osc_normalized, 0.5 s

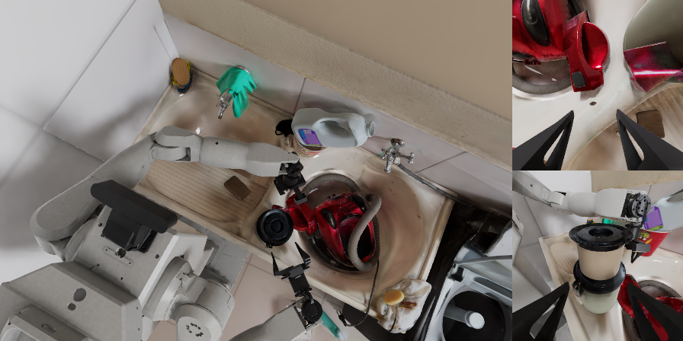R 223 -355 433, 62 75 -23, 77 -64 0, 89. L 452 -271 309, -21 -15 -97, -77 63 7, 66. Camera 202 -247 1549, 20 10 -97, 47 -88 0

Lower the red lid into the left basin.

[0.000, 0.000, 0.000, 0.000, 0.000, 0.000, -0.99, -0.067, -0.284, -0.090, 0.019, 0.182, -0.014, -0.50]
